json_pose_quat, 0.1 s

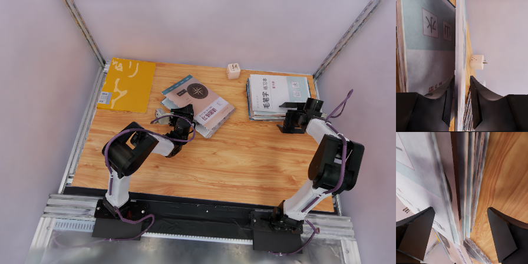R 462 -356 55, 59 2 -81, -81 -2 -59, 84. L 451 81 79, 96 12 -26, 28 -20 94, 21. Camera -42 17 921, 41 1 -91, 7 -100 2
{"right": {"position": [0.462, -0.356, 0.055], "rotation": [0.222, -0.681, 0.663, -0.216], "gripper": 0.084}, "left": {"position": [0.451, 0.081, 0.079], "rotation": [0.345, 0.594, 0.528, 0.500], "gripper": 0.021}}

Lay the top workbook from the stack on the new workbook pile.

{"right": {"position": [0.413, -0.356, 0.029], "rotation": [0.196, -0.689, 0.671, -0.189]}, "left": {"position": [0.445, 0.089, 0.053], "rotation": [0.265, 0.652, 0.524, 0.479], "gripper": 0.044}}
